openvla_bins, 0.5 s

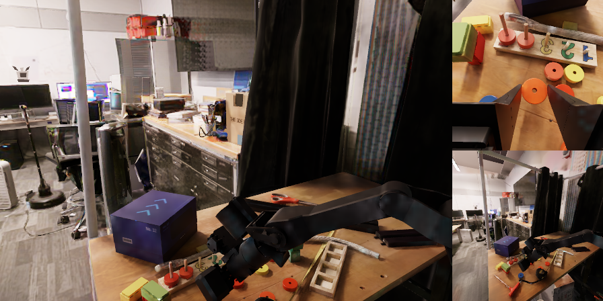R -11 295 648, -46 64 62, 67 -21 71, 33. Camera 506, -2 -96 -27

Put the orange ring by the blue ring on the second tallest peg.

101 112 143 128 133 129 81
